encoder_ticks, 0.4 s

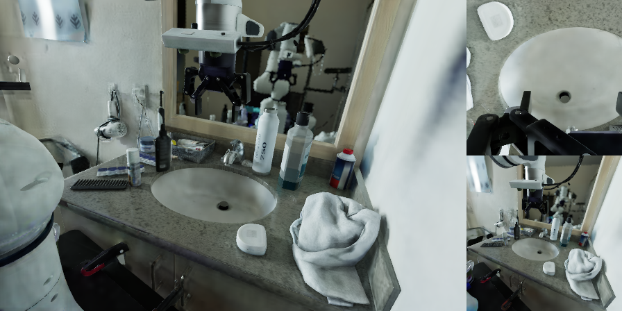R joints 0 -36 -8 -144 -4 114 -17, 382 -57 267, 9 2 -100, -18 98 0, 87. Camera -43 -355 389, 81 46 -38, 53 -85 10
2049,1642,1958,411,2003,3340,1860,87

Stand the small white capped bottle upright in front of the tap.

2041,1626,2101,348,2070,3383,2226,87
